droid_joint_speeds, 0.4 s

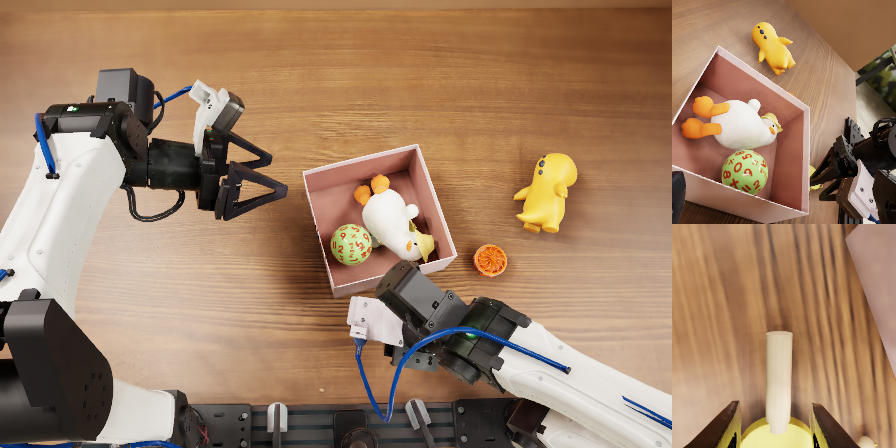R joints 50 70 32 -34 -6 -30, 134 -62 42, 10 29 -95, 98 -18 5, 35. L joints 2 97 75 -64 68 46, 316 106 219, 5 -93 -36, -74 -28 61, 93. Camera 64 29 785, 31 -1 -95, -2 -100 1

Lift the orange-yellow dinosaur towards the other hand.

[-0.08, -0.19, 0.47, -0.69, 0.01, 0.03, 0.62, 0.00, 0.00, 0.00, 0.00, 0.00, 0.00, 0.01]
